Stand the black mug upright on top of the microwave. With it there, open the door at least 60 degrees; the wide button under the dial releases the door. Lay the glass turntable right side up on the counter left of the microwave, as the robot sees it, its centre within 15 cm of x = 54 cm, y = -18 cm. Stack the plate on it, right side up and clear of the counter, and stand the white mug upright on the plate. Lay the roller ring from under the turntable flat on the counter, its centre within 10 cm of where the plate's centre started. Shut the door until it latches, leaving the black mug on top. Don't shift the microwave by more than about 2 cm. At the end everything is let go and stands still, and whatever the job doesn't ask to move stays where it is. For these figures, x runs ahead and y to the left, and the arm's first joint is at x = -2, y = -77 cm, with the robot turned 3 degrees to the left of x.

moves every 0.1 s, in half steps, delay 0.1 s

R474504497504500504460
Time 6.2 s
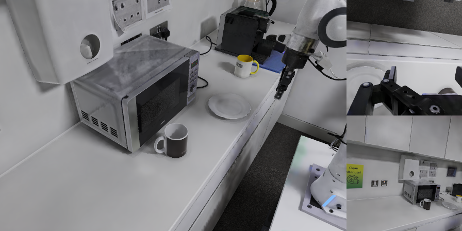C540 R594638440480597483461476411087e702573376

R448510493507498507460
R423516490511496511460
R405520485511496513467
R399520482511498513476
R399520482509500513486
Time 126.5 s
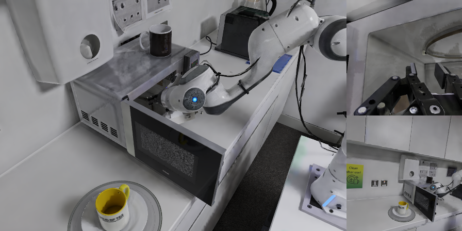C540 R484665474461554575412501453034e613575426

R455540528498494502500
R456542522498492502500
R458534514498492502500
R461530508496494504500
R464530502496494504500
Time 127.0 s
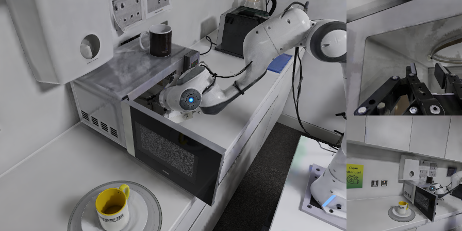C540 R483669479462554575412502453034e611578429

R466528503498494504500
R466532501498494504500
R468534501498494504500
R468532501497494506500
R470526503497496506500
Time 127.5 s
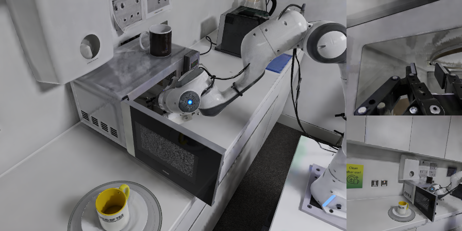C540 R482672479462554575412503453034e609579430

R470520503495496506500
R470516501495496508500
R470516501495496508500
R472516501495496506500
R474516501495498506500
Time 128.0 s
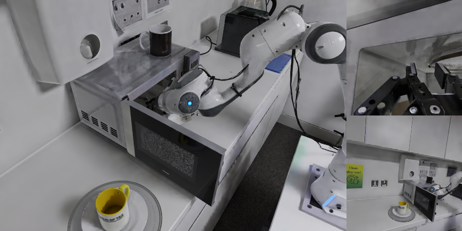C540 R481673479461554574412502452034e609580431

R480512502
R488506501
R494502499
hold
R504500496
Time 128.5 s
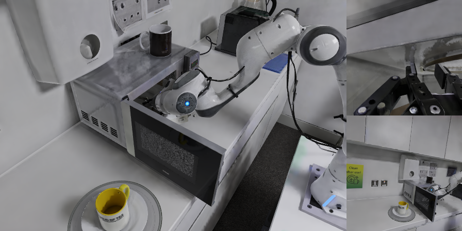C540 R478675480459554573413500451034e607583432

R504500496
R504502496
R504502496
R504502498
R506502499
R506500499
R506502499
R506500499
R506500499
R506502499
R506502499
R506502499
R506500499
R506500499
R504500498500500500466
R504500498500500500466
R502500500500500500468
R502502500500500498478
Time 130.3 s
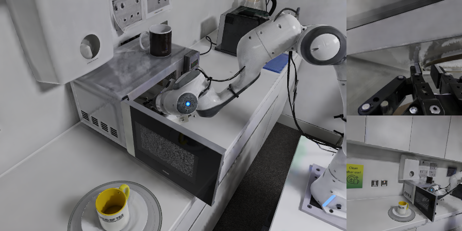C540 R478675479459554573413499451017e607582432

R500502502500500498487
R500502502500500498493
R500486502500500498493
R500470502500500498493
R515454493
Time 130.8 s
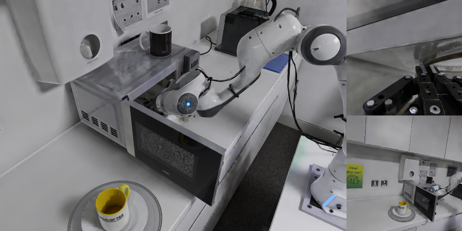C540 R478675479459554573413499451007e608582432

R528440485
R551440473
R570446463
R585456456502496498493
R591462451
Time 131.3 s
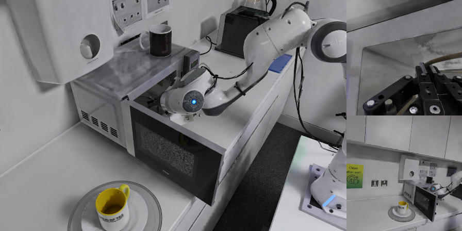C540 R484671475459555572413500451007e612576427

R596464449
R594464447
R592462445
R590462445
R590462445502498502493
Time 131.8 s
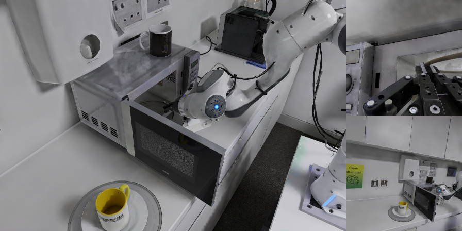C540 R502670465459556571413500450007e623566416

R588462444
R588460446
R588460446
R587460450
R589462453506500501493
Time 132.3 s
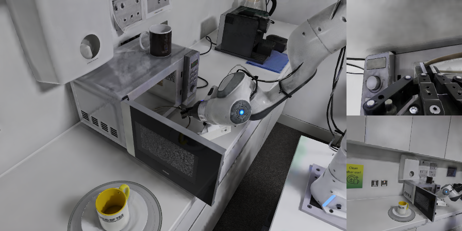C540 R518669455459558570414499450007e635559403

R590464461506504501493
R590464467508508501493
R591466477508512503493
R590470483508514503493
R589472497508518503493
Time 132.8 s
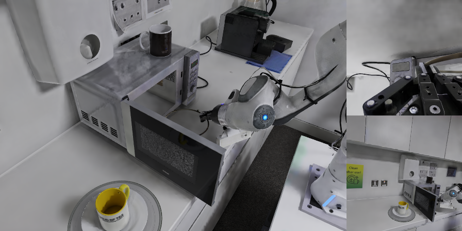C540 R535668451464559572410499455007e645557390

R586476507508522503493
R582478520508526501493
R579480532508530501493
R576482544508532499493
R571484549508534497493
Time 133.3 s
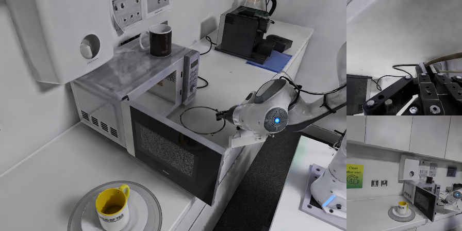C540 R553669454477559577404498472007e654557381

R567486553508536497493
R565488557508536497493
R563490558508536497493
R564492563508538497493
R564494563506538497493
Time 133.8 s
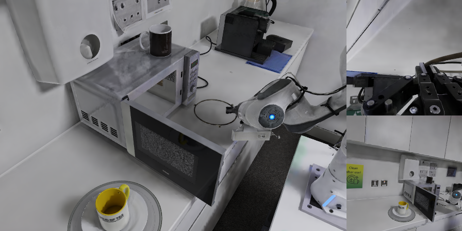C540 R569670464496558581400498497007e656558380

R562498562504538496493
R560504562503538494493
R558506562503538494493
R532504543503526494493
R517516536503520494493
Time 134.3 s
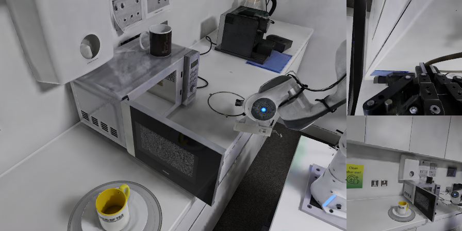C540 R586672476518557580403498524007e653557383

R505524533502516496493
R501528532502514496493
R489528529503508494493
R479526526503502494493
R472520523505500494493
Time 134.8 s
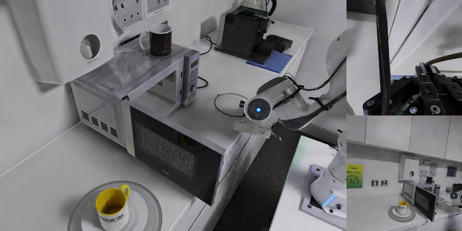C540 R592678478526558577406498533007e649557388

R468514521505498494493
R466510521505496494493
R464506521507496495493
R464506521507494495493
R464506519507494495493
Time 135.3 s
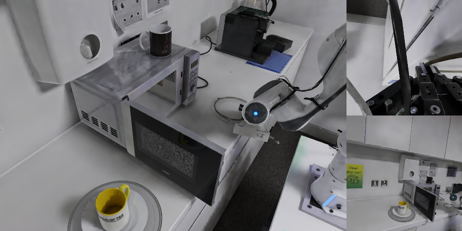C540 R592683478527558576406499534007e645557394

R464502519507494495493
R464496519506496497493
R464494517504496496493
R464492515504494496493
R466492515504494496493
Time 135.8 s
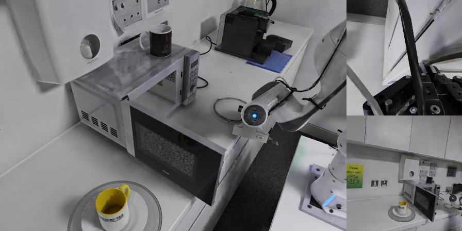C540 R592685479528558577406499535007e643557396

R466492515504494496493
R471492513504496496493
R479494510
R489498507
R498498504
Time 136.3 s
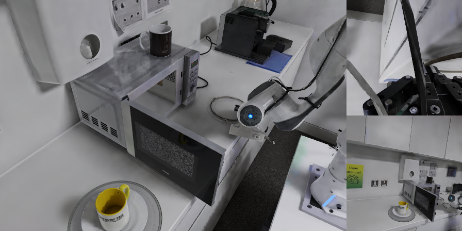C540 R588684480527556578405499532007e641557398

hold
R504496498
R502496498
R502496498
R502496498
R504496498
R502496498
R504496498
R504496498
R504496498
R504496498
R504498498
R504498496
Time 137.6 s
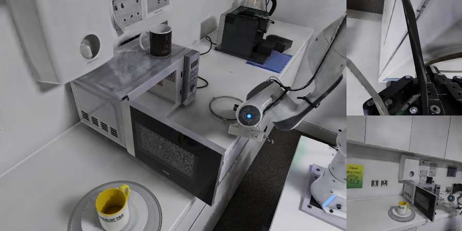C540 R588684481527556579405500532007e641557399

R502500496
hold
hold
R496502498
R496502498
R496502498498500500521
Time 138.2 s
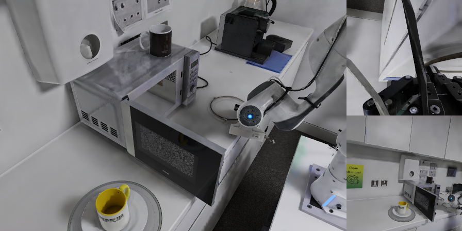C540 R588684481527555579405500532007e641557399

R498502498498500500521
R498502500498500500521
R498502500498500500512
R498470496490500503500
R495436493483498504500
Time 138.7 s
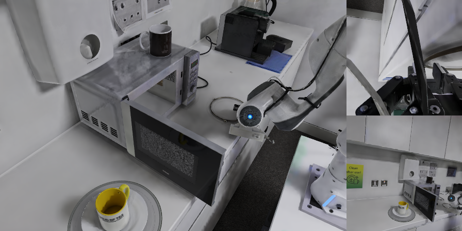C540 R588684480527556579405500532028e643557397

R479404472471492507500
R465380452465484511500
R455374431461476512500
R452376419461470512500
R455388411461468510500
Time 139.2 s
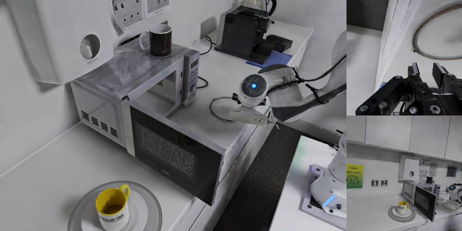C540 R581668473521572567404502527028e656557383

R455398409461468508500
R455406409463466504500
R453410407468466501500
R449414404472464497500
R449418403476464496500
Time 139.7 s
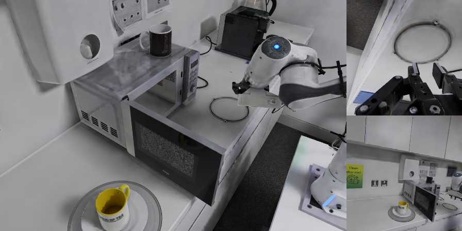C540 R570648455501585552400498505028e675561375

R448422400480460494500
R446426400484458494500
R451436409489462493500
R456446419493464493500
R461454428495468491500
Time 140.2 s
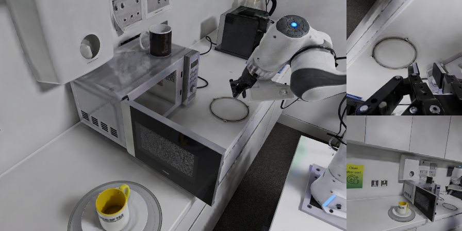C540 R558632434487589543403497477028e683563378

R463456430495468491500
R463456430495470491500
R461456430497470492500
R459458428497470492500
R457460427497470490500
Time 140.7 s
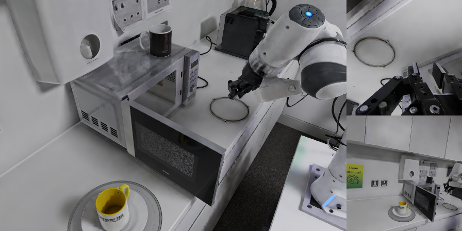C540 R552624421479589540409497458028e685563380

R455462429497470490500
R451466429497468490500
R447468426497468490500
R445472426497468490500
R443476424497470490500
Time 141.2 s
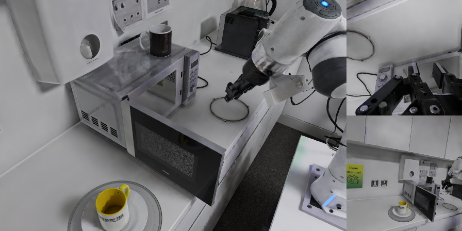C540 R544615405469589535421497438028e684562383

R441480424497470488500
R439484424497470488500
R437488423497468488500
R433492423497468490500
R433496423497468490500
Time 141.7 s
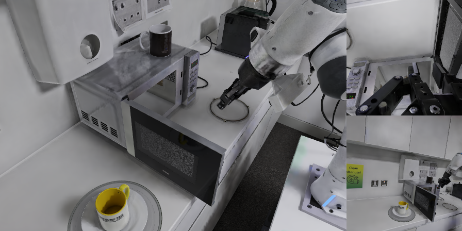C540 R536610391464589529434498425028e679560385

R429500423497468492500
R423504422497468492500
R419508422497468494500
R417512421497468494500
R416514419497468494500
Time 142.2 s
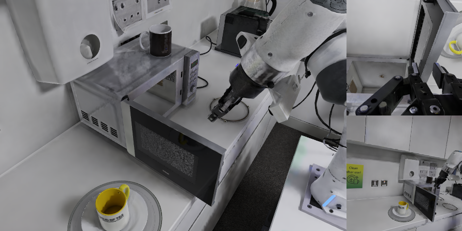C540 R527609376461589522451500413028e670558387

R415516421497468494500
R417530423496470496500
R419546430496470496500
R426556438498474496500
R442574460498482496500
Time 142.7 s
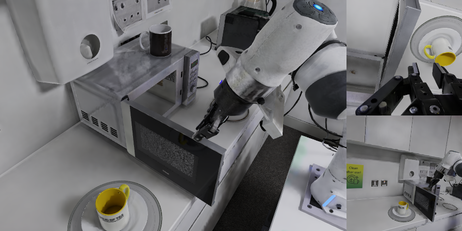C540 R517612361458590514469500405028e660556388

R456588480498488496500
R466598497500494498500
R495582530
R518562558
R535540576504502500500
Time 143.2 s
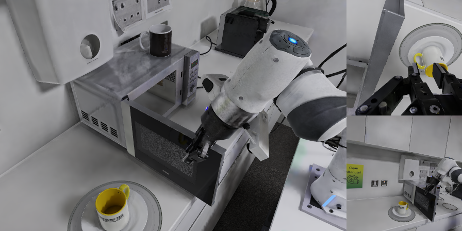C540 R513625357459591509475499403028e654556389

R549520591502504500500
R559510596500506500500
R563508597500508500500
R562508601500508500500
R560510600500510500500
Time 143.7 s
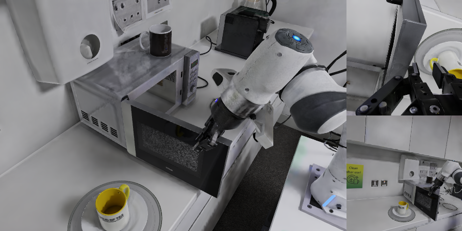C540 R521628371460591512472500404028e663556389

R557512598500510500500
R550512601500510500500
R546512603498508500500
R542512605498508500500
R536512606498510500500
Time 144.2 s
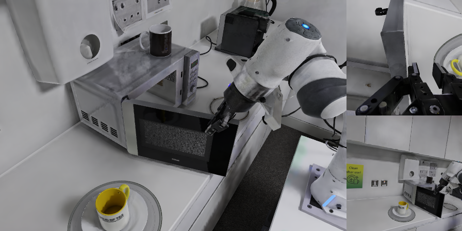C540 R530627387460591515467501406028e674558390

R529512607500510500500
R524512605500510500500
R516512606500508500500
R509510609500508500500
R505510611500508500500
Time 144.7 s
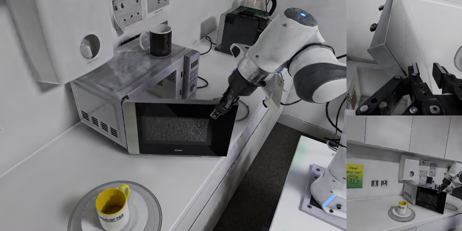C540 R535628405461591516461500408028e679559390

R497510612500508500500
R491512612500510500500
R487512611502510500500
R477514610502508498500
R467514613502508498500
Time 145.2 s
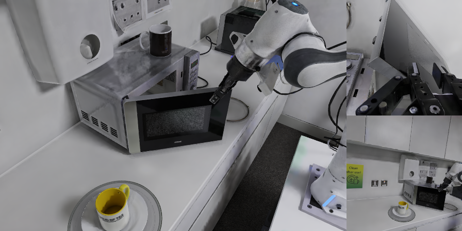C540 R536627424461590518455498411028e677559391

R458512614502508496500
R450510616502508496500
R442510617504508496500
R438512614504510496500
R432512614505510494500
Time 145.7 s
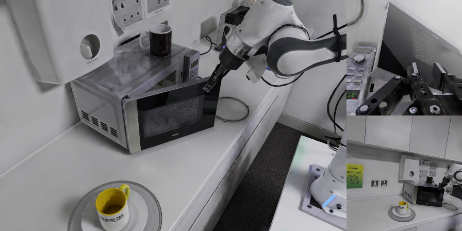C540 R531627441461590519451497413028e669557394

R428512613505510494500
R425512611505508494500
R419512608505508494500
R415514606504508496500
R425514591502506496500
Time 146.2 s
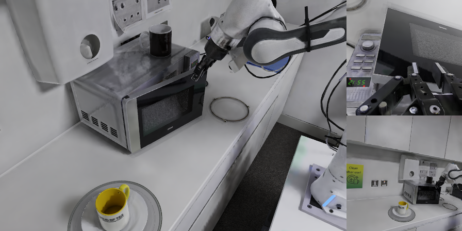C540 R522627454462590521447498415028e657556398

R427516585502504496500
R432516576502504496500
R441516564
R446516557
R453516552
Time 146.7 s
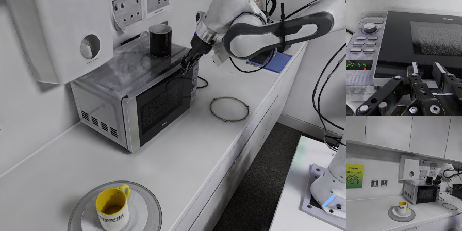C540 R512627464463590524445499417028e645557402

R455514552
R455514552
R452514554
R450514555
R448514557502502498500
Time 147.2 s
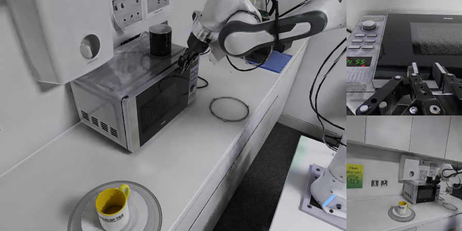C540 R510627465464591523444499417028e642557403

R448514557
R448514557
R448514557
R448514557
R448514557
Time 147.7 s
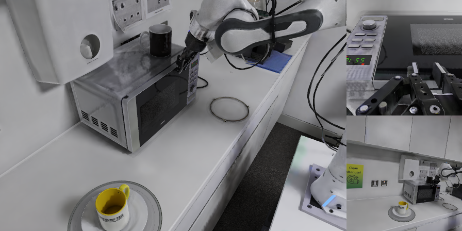C540 R509627466466592522444499417028e640558404

R448514557
R448514557
R448514557
R448514557
R448514557
R463508547504500504540
R476502538504500504540
R498494524506500503540
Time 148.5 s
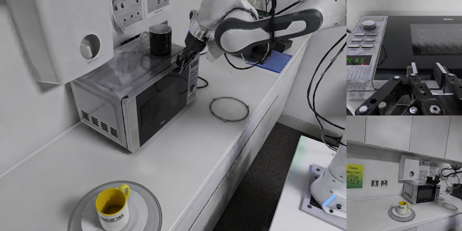C540 R509627466466592522443499418035e640558404

R517486512506500503540
R538480498506500503539
R558482486504500500530
R556494485504500498521
R558500484504502496512
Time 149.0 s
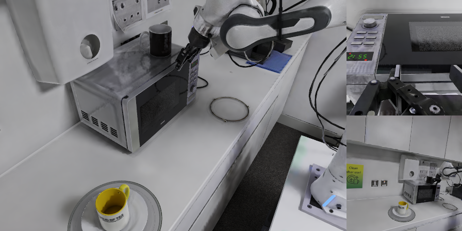C540 R511622464463590522444498417080e645557403

R554504485503502494500
R550508487503502494500
R545510490503504494500
R543510492503504494500
R539512496503504494500
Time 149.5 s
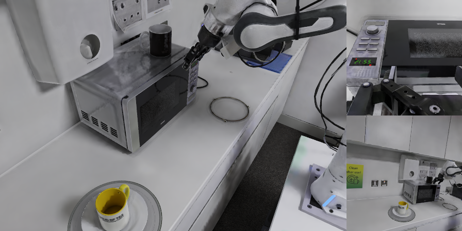C540 R518619460462590522445498416087e653556399

R536512498501506492500
R534512497501506492500
R534512499501506492500
R532512499503506492500
R528514503503506492500
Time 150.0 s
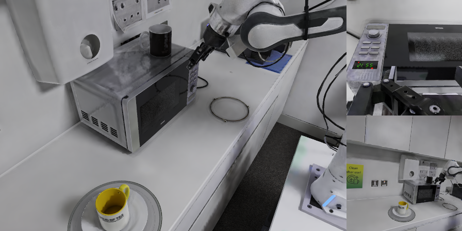C540 R521618458462590522446498416087e657556398

R524516504503506492500
R519516508501506492500
R517518510501506492500
R517518512501508492500
R517518512501508494500
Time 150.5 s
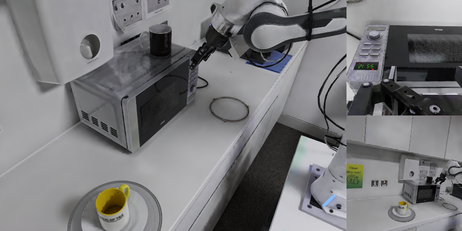C540 R523618457462590523446498416087e658556398

R513514511501506494500
R509508509
R503504506
hold
hold
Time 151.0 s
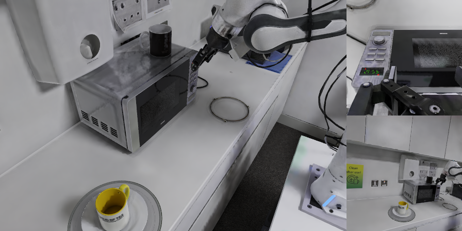C540 R525620458465591524443500418087e658556397

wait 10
R498498502
R498496502
hold
hold
hold
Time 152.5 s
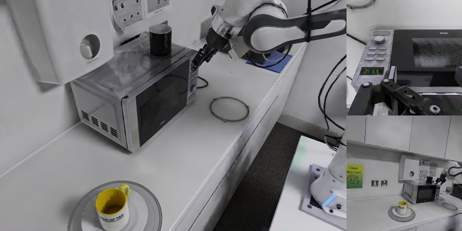C540 R525620458465591524443500418087e658556397

hold
hold
hold
hold
hold
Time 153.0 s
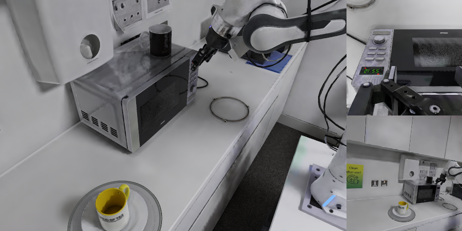C540 R524620458465591524443500418087e658556397

hold
hold
hold
hold
hold
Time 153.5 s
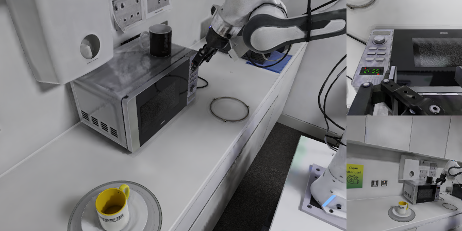C540 R524620458465591524443500418087e658556397

hold
hold
hold
hold
hold
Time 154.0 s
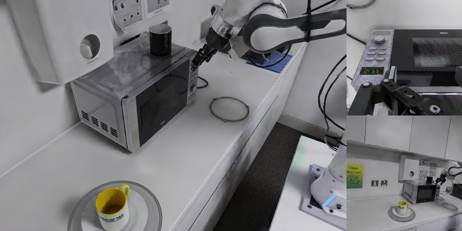C540 R524620458465591524443500418087e658556397

done
